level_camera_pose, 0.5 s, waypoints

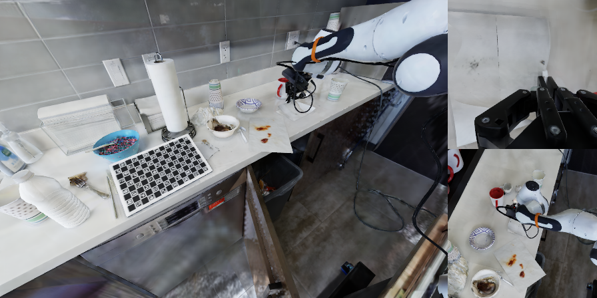R 346 403 874, -20 94 27, -51 -34 79, 9. Camera 451, -3 65 76, 100 5 0
R587601469480594527449466579009

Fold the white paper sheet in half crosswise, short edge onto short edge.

R586600471479593530447463576000
